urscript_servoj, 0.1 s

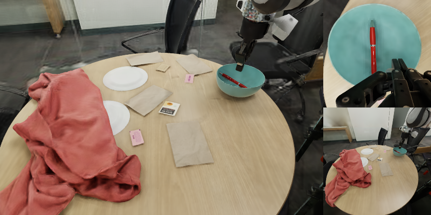R joints -12 23 -11 -137 19 163 -29, 463 -217 117, 6 0 -100, 22 97 1, 4. Camera 446 476 492, 32 -69 -65, -91 -40 -2
servoj([-0.2148, 0.3980, -0.1914, -2.3880, 0.3363, 2.8470, -0.5040])
rq_move(244)

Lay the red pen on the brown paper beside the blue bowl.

servoj([-0.3359, 0.4568, -0.1081, -2.3657, 0.4223, 2.9455, -0.6522])
rq_move(161)
